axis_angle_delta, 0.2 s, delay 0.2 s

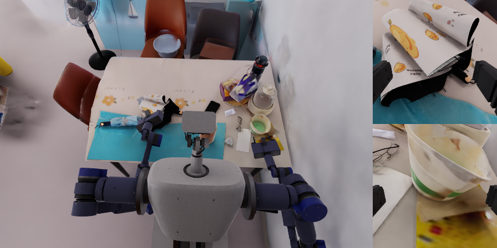R 436 -432 80, 92 0 -39, 11 -96 27, 82. L 509 261 202, 80 3 -60, 32 -87 39, 65. Camera -138 28 1286, 48 2 -88, 4 -100 0

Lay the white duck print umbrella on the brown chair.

left position: 5.9 -8.0 -1.0; rotation: -0.65 0.74 0.18 13.0; gripper: 6.5
